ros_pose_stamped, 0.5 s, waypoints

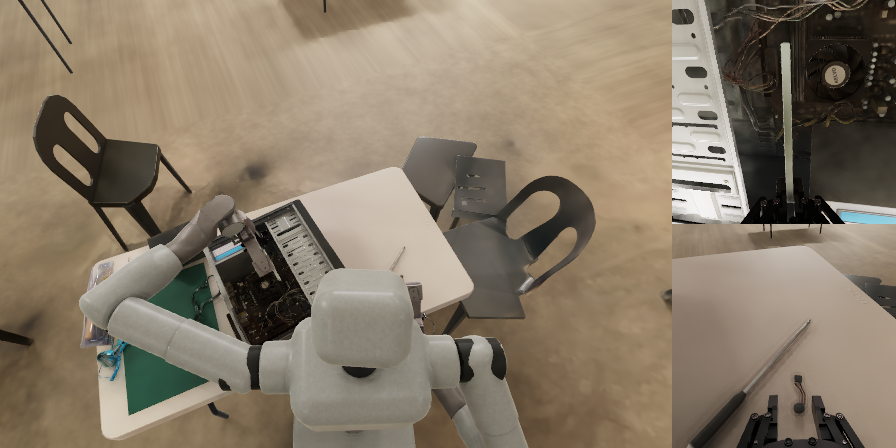R 310 -178 46, 90 2 -44, 2 -100 0, 31. L 416 275 167, 17 -10 -98, -46 87 -17, 6. Camera -161 30 1217, 53 0 -85, -3 -100 -2
right_pose: {position: {x: 0.3097, y: -0.1777, z: 0.0462}, orientation: {x: -0.847, y: -0.009, z: -0.531, w: 0.006}}
right_gripper: {position: 0.0314}
left_pose: {position: {x: 0.4157, y: 0.2753, z: 0.1673}, orientation: {x: -0.244, y: 0.965, z: -0.071, w: 0.068}}
left_gripper: {position: 0.0058}

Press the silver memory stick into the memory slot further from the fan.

right_gripper: {position: 0.0317}
left_pose: {position: {x: 0.4140, y: 0.2676, z: 0.0840}, orientation: {x: -0.249, y: 0.967, z: -0.040, w: 0.038}}
left_gripper: {position: 0.0000}
